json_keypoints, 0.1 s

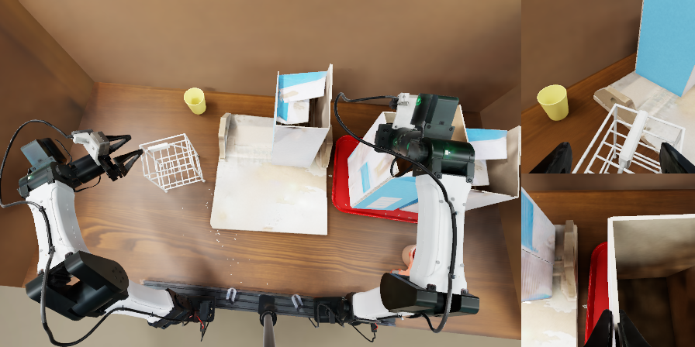R 450 -310 320, 58 -5 -81, -9 -100 0, 5. L 430 354 292, 65 -72 -26, -74 -67 0, 54. Camera 140 9 924, 32 0 -95, 0 -100 0
{"right": {"points": [379.9, -303.1, 417.2, 450.8, -297.1, 319.8, 448.6, -322.1, 319.8]}, "left": {"points": [351.8, 440.2, 323.6, 402.2, 329.5, 292.3, 457.1, 379.3, 292.1]}}

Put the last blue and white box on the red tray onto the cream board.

{"right": {"points": [333.9, -293.4, 444.6, 408.4, -280.4, 350.8, 409.4, -300.7, 351.0]}, "left": {"points": [351.7, 440.2, 323.7, 401.7, 329.1, 292.4, 457.3, 379.5, 292.1]}}
